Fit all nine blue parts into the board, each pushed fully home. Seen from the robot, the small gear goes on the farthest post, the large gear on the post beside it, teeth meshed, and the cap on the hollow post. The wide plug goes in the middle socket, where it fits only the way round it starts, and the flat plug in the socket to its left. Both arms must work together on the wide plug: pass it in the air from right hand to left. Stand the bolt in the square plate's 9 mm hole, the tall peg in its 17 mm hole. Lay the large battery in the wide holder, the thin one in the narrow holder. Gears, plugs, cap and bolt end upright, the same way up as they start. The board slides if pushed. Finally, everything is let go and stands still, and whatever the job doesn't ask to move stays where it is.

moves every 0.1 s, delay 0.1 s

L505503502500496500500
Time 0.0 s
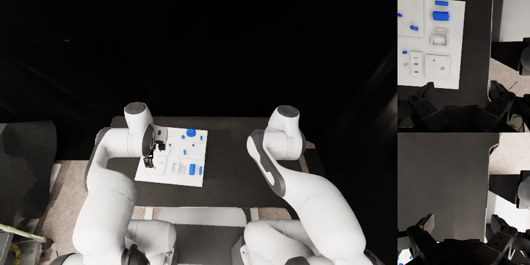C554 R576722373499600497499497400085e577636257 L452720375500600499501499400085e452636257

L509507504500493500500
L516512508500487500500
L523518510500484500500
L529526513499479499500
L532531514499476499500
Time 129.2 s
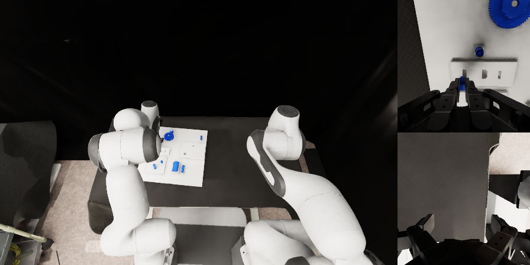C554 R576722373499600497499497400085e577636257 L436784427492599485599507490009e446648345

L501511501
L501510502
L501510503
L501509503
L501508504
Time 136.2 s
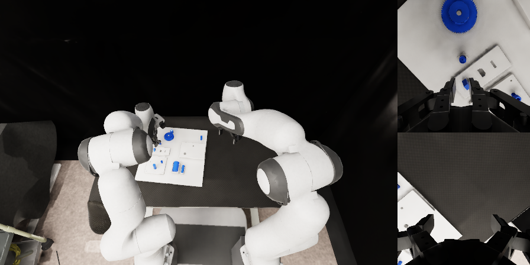C554 R539742416501599483574487433085e570633320 L437782432501600501572500431022e440646342

R467520538494483506500 L498486485497520502500
R466521539494482506500 L498486485497521502500
R468520537495483506500 L498486485497520502500
R468522538495483506500 L498486486498520502500
R468524539494483506500 L498486486498520502500
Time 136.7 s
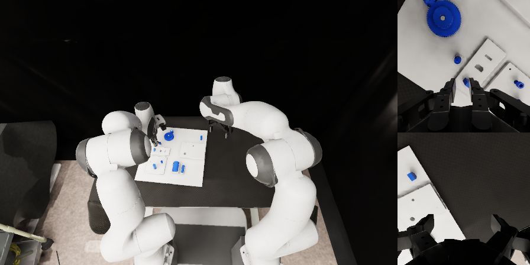C554 R529749427501598479587489452085e565641336 L437780432501600501553500415022e439645340

R471523537494484506500 L498486485498519502500
R471525539495483506500 L498486485498520502500
R471527540495482506500 L498486484497521503500
R473526537496483505500 L497487485497520503500
R473529537496482505500 L498487485497521503500
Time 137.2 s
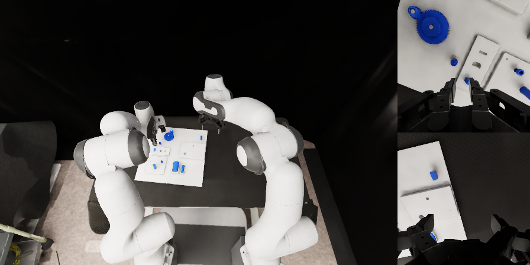C554 R519757438499596473595493471085e561653350 L438779433501600501532501405022e439644339

R474531537496482505500 L498486485498522502500
R480527532497484503500 L497487485498519502500
R483531532498486503500 L497487485498521503500
R485533530498487502500 L497487485498523503500
R489526524499490501500 L497487485498519503500
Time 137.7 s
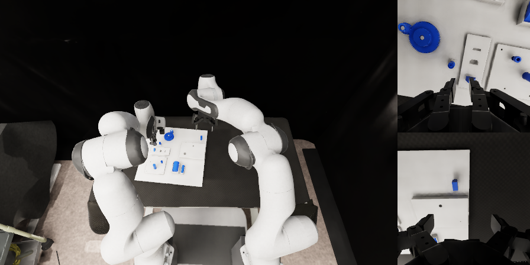C554 R510767446498595469599499489085e557669361 L438777433502600502508502400022e438644338

R491526521499493500500 L498487485497520503500
R493525517500495499500 L497487484497520503500
R496520514500496499500 L497488484497518503500
R497518511500497499500 L497487485498521503500
R499516509 L497487485498523503500
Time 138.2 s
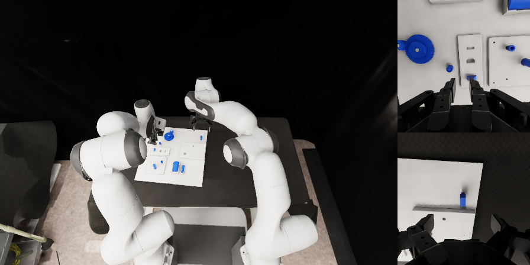C554 R507776451498594467600501495085e554681366 L439775433502600502485502401022e437643337

R500512508 L497488485498519503500
R500507507501497499500 L497488484498520503500
R500504506501497499500 L497487484498523504500
R500502505501497498500 L497487484498526504500
R500502505501498498500 L497486484498526504500
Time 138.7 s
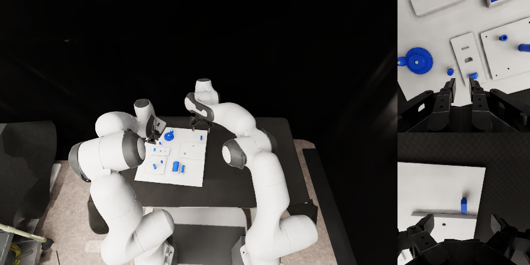C554 R507779452497594467600501495085e553685367 L440774433503600503460503409022e436643336

R500502505 L497487484498524504500
R500503504 L496488484498522504500
R500503503 L496488484497519504500
R500502502 L496489484497517504500
L497488484497513504500
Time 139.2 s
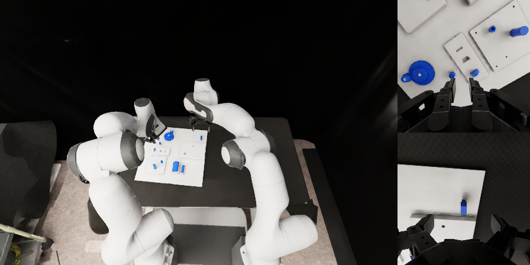C554 R507779453500595468600499497085e553686368 L441772432503600503437504423022e436642335

L498487485498510504500
L497488485498507504500
R500498499 L496490485498505504500
L495492484497504503500
L494493484497503503500
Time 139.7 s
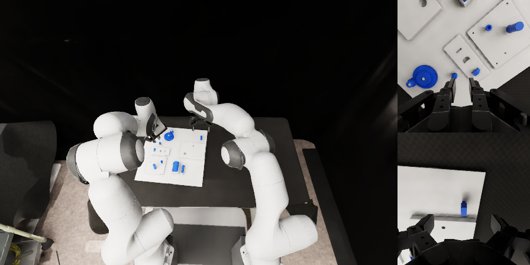C554 R507779453500595468600499497085e553687368 L441770433503600503430504428022e436641334

L494493484497502503500
L495493485497502503500
L496493487498502503500
L497494491499501503500
L498496495
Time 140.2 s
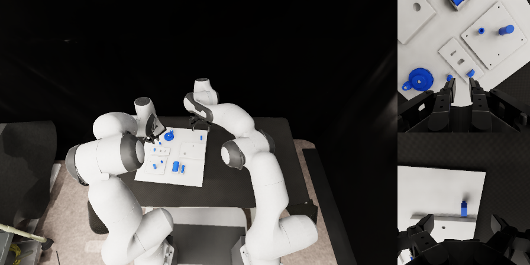C554 R507779453500595468600499497085e553687368 L440769430501600501429501429022e437640332

L499499498
hold
L500502502
L501502502
L501502503
L501502503
L501502503
L501502503
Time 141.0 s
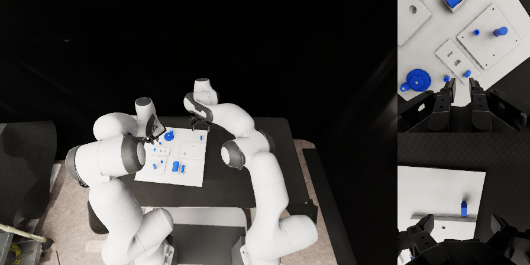C554 R507779453500595468600499497085e553687368 L440768428500600500429500430022e438639330

L501502503
L501502503
R501504498500500500460 L501502503
R501509499500500500460 L501502503
R502513500500500500460 L501501503
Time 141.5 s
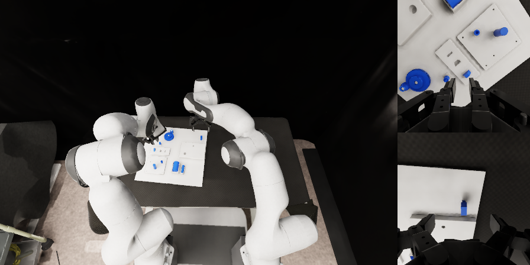C554 R507779453500594467600499497075e553687368 L440768428500600500429500429022e438639331

R501516502501500500461 L500501503
R501517504501501501477 L500500503
R501518506502501501487 L500500503
R500517507
R500517508
